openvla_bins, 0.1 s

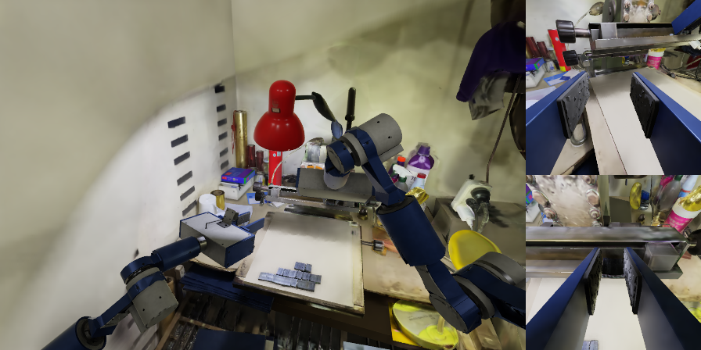R 179 62 664, 20 30 93, 97 9 -24, 20. L -26 120 659, 61 -13 78, 79 26 -56, 40. Base. Camera 608, 0 -91 -41

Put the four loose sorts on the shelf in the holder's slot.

128 128 128 128 128 128 92 128 128 128 128 128 128 119 128 128 128
